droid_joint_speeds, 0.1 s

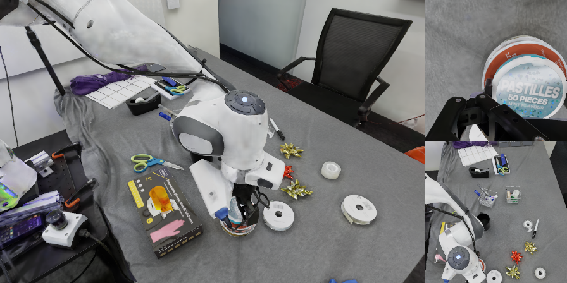R joints -25 48 -22 -94 24 137 -44, 497 -467 56, 0 0 -100, 26 97 0, 77. Camera 264 -721 618, 40 62 -67, 82 -57 -5

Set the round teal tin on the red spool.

[0.00, 0.00, 0.00, 0.00, 0.00, 0.00, 0.00, 0.00]
